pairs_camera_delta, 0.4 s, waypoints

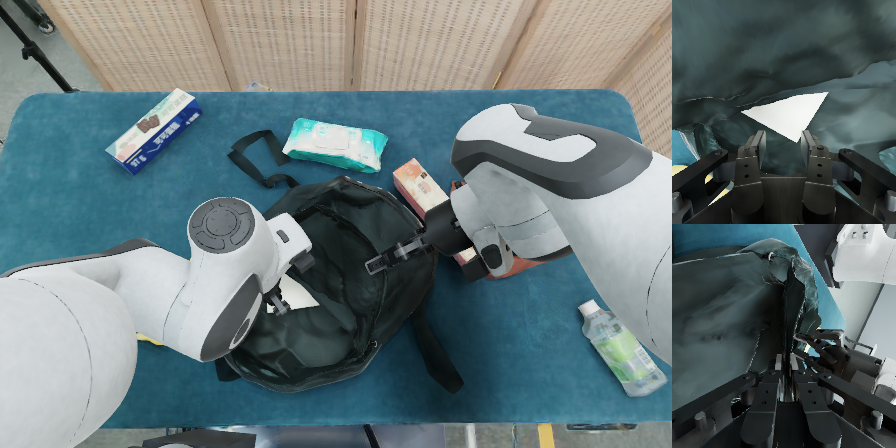R 69 62 698, -74 44 50, -51 12 -86, 6. L -119 116 772, 0 35 94, 61 74 -28, 36. Camera 841, 0 -37 -93

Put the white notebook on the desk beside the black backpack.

R: position x=+0 y=+0 z=+0 rotation rx=+0.0 ry=+0.1 rz=-0.1 grip=-6 | L: position x=+3 y=+14 z=+41 rotation rx=-0.9 ry=-0.2 rz=-0.7
